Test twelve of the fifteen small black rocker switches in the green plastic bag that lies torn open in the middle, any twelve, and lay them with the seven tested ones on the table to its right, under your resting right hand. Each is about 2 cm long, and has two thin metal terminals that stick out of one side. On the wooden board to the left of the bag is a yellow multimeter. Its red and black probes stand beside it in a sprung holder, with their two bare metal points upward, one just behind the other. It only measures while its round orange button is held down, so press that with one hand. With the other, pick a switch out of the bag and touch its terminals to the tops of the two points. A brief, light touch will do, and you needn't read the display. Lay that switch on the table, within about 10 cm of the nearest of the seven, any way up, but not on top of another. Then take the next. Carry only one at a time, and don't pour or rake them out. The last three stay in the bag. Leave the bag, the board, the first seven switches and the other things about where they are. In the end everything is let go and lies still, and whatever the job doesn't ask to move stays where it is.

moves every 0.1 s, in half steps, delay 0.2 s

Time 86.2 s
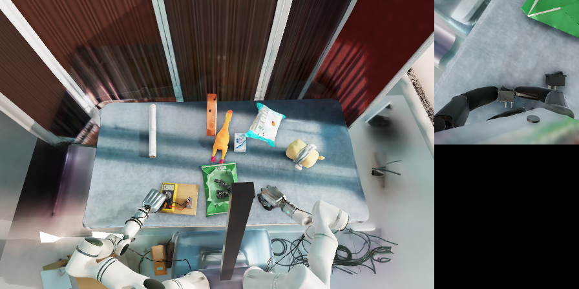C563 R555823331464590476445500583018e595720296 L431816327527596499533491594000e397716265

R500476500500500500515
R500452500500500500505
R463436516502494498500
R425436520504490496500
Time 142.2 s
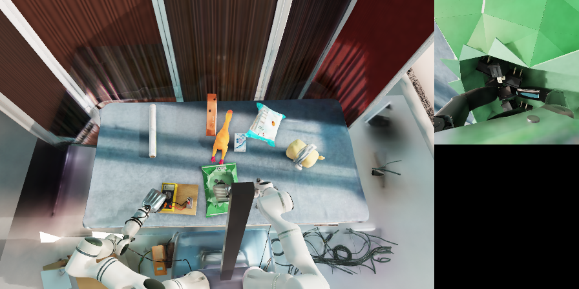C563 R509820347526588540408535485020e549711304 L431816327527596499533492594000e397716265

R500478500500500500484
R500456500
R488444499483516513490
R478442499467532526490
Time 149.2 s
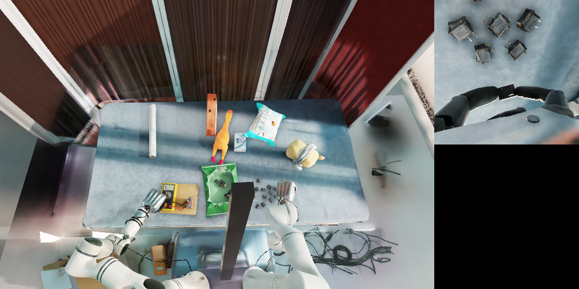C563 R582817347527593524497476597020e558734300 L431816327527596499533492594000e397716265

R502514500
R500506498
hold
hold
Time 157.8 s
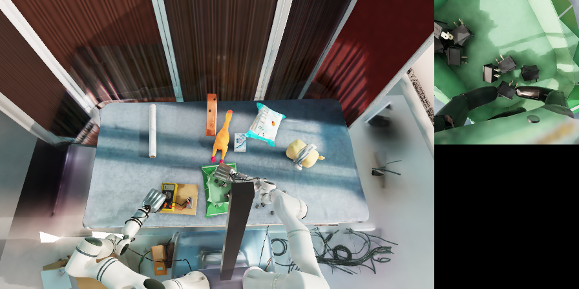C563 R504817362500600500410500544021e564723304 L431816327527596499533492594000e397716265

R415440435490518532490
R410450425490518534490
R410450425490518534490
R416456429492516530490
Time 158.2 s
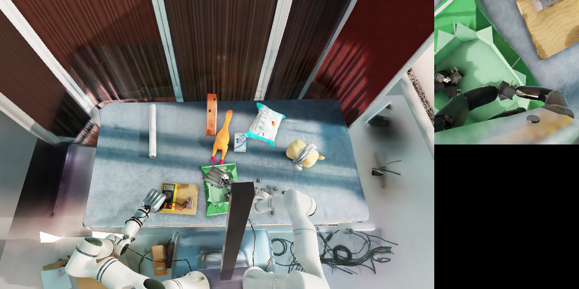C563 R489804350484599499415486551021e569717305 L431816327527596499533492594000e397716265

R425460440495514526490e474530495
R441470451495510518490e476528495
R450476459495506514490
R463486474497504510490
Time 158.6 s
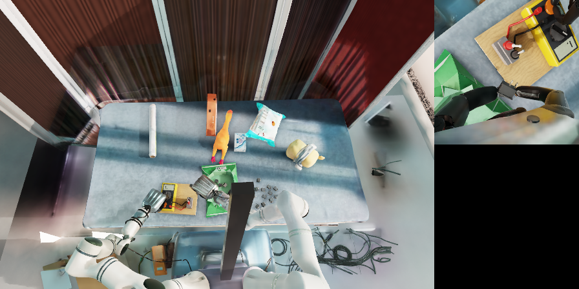C563 R474796336466594498424474559021e564721305 L431816327527596499533492594000e397716265

R473494481500504508490
R486500491
R494498498
R498496504
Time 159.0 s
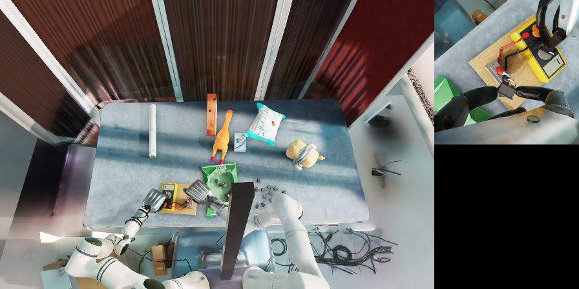C563 R467794331460592498427470562021e561724304 L431816327527596499533492594000e397716265

R498496502
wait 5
R500504502498500506490
R500510502495500514490
R504516500497498516490
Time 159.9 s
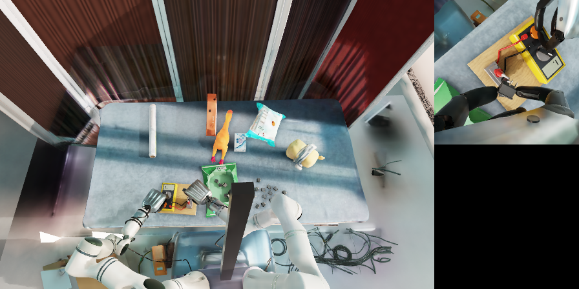C563 R467793331459591498428469562021e560726303 L431816327527596499533492594000e397716265

R504518496497498514490
R502520498498500506490
R502520496
R500518496
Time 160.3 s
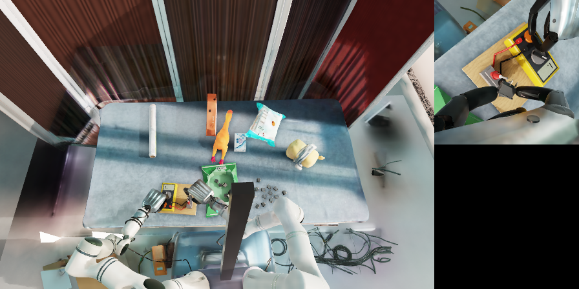C563 R467795332450586495431463563021e563731301 L431816327527596499533492594000e397716265

R502518496
R502514498
R502512496
R502508496
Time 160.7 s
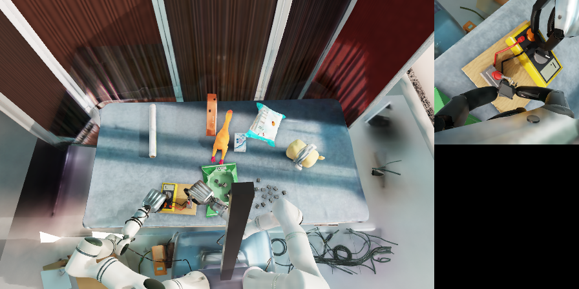C563 R467798332449586495432463563021e563733300 L431816327527596499533492594000e397716265

R502508496
R500506498
R500504498
R502504496
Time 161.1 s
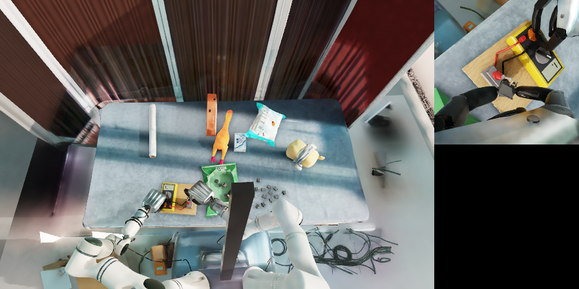C563 R467798332449586495432463563021e563733300 L431816327527596499533492594000e397716265

R502504496
R502504498
hold
hold
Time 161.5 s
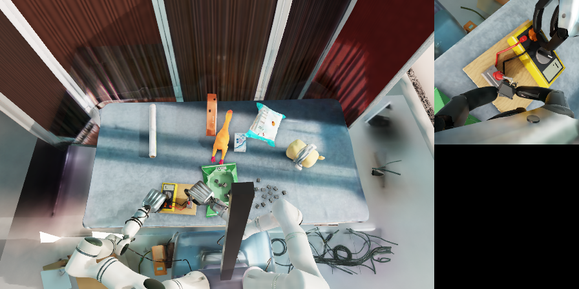C563 R467799331450586495432464563021e563733300 L431816327527596499533492594000e397716265

R500502498494498500490
R500502498486498501490
R500496502506500500490
R500494504528502499490
R508480500518502499490
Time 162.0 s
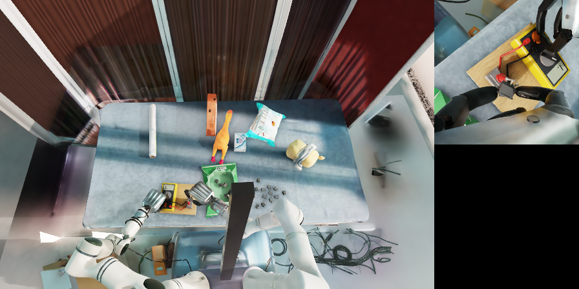C563 R467799331450586492431466564021e563733300 L431816327527596499533492594000e397716265

R520464503
R565474525500506496490
R604500536498508492490
R630518541497510486490
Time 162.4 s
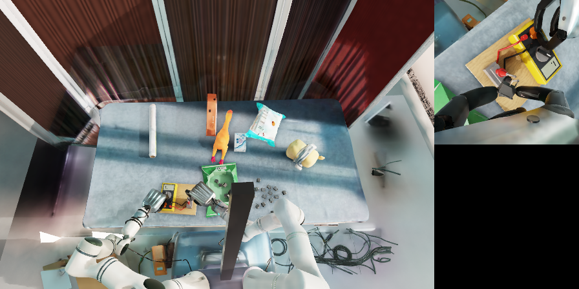C563 R470796331451587500431461561021e566732301 L431816327527596499533492594000e397716265

R630520539497510486490
R630520537497510486490
R632522537497510484490
R632520537495512482490
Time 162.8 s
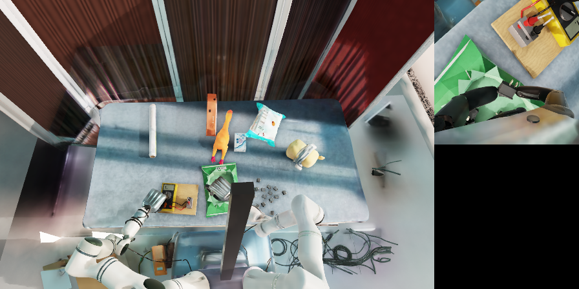C563 R495799338458591500432468566021e580724301 L431816327527596499533492594000e397716265

R632520537495512482490
R630520537495510484490
R632522537495510482490
R632520537497512480490
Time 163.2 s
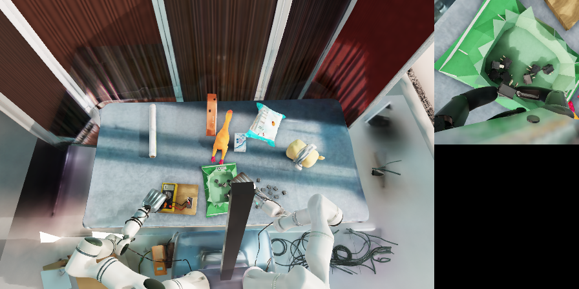C563 R521803345469595499434479572021e591717299 L431816327527596499533492594000e397716265

R630520537497512482490
R632520537497510484490
R634520535497510482490
R624520533497508484490
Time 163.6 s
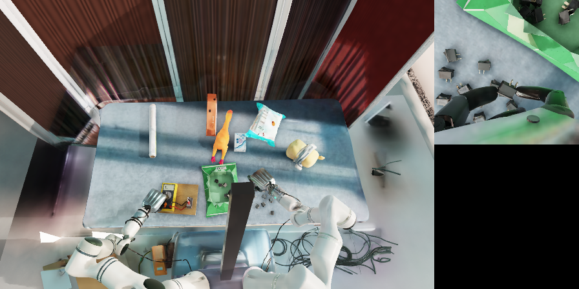C563 R547808352480598497439489578021e598712296 L431816327527596499533492594000e397716265

R617518530497506486490
R599524525499504488490
R583528520499504490490
R544542510498502494490
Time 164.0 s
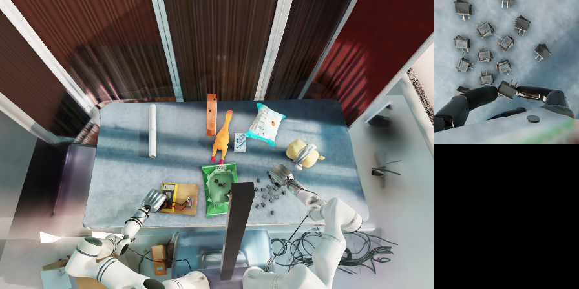C563 R571812359489599496443497582021e601712294 L431816327527596499533492594000e397716265

R518550505
R500544496
R500530498
R498512502
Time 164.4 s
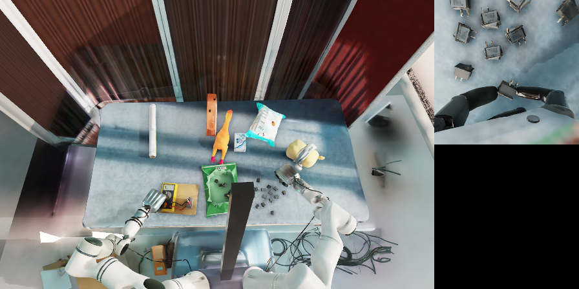C563 R580820361493600495445500583021e601719293 L431816327527596499533492594000e397716265

R498504500
hold
hold
R498500498500500500517
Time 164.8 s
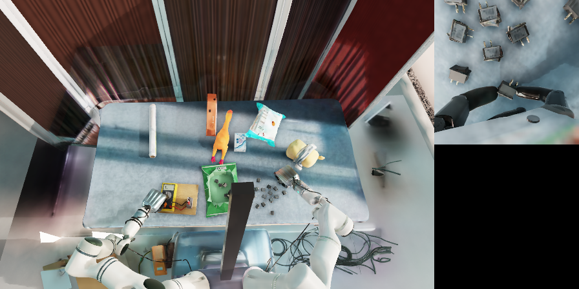C563 R580822361493600495444500583021e600723292 L431816327527596499533492594000e397716265

R498500498500500500517
R498476498498500500514
R500450502
R462432508502502500500
R422432504502504502500
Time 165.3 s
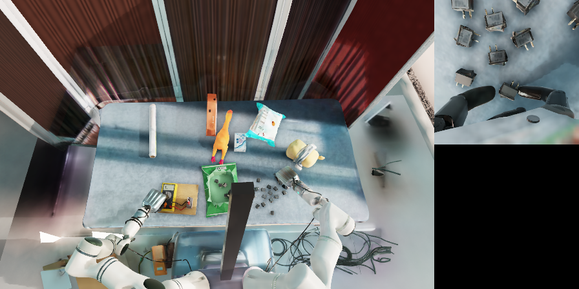C563 R580820360493600494444501583027e600720293 L431816327527596499533492594000e397716265

R376454497500506508500
R366478499498508508500
R352494492495508510500
R350494492496508508500
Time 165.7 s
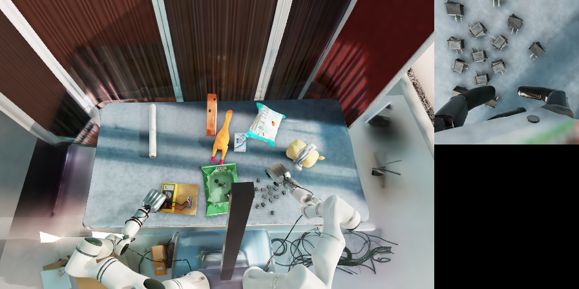C563 R563811360493600495446500584027e598709296 L431816327527596499533492594000e397716265

R352494490496508508500
R352494490496508508500
R362496491498506506500
R370496491498504506500
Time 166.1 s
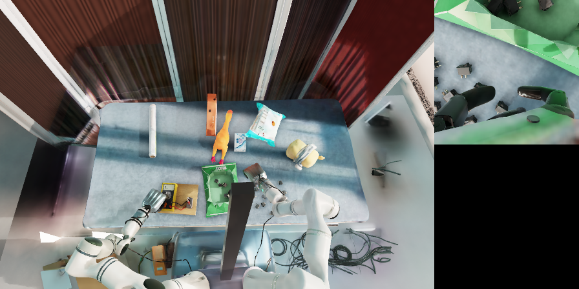C563 R535810358489599493450501587027e582709303 L431816327527596499533492594000e397716265

R400506495498504504500
R422516494
R458524496
R478526497
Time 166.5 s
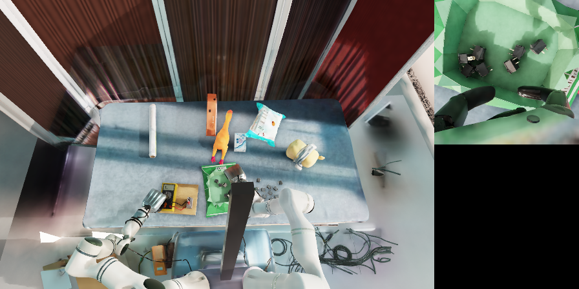C563 R512811357486599492453501588027e565712306 L431816327527596499533492594000e397716265

R496516500
R498506496
hold
hold
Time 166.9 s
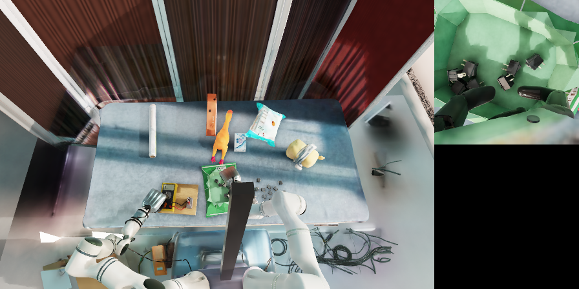C563 R508815356485599491453501588027e561717305 L431816327527596499533492594000e397716265

R500518500500500500496
R500534500
R502538496
R500528496
R500514498
